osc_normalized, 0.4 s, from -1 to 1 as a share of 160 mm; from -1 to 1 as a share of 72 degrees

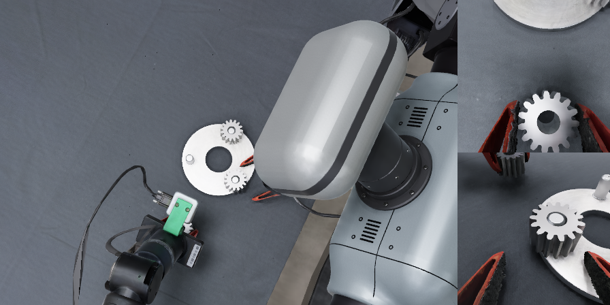R 208 -25 15, 65 63 -44, 70 -71 2, 59. L 290 116 31, -1 -50 -87, -100 1 1, 42. Camera 143 229 1242, 10 -22 -97, -91 -43 0

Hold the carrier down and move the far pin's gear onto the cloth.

[0.000, 0.000, 0.000, 0.000, 0.000, 0.000, -0.29, -0.021, -0.005, -0.033, 0.000, 0.003, 0.001, -0.28]
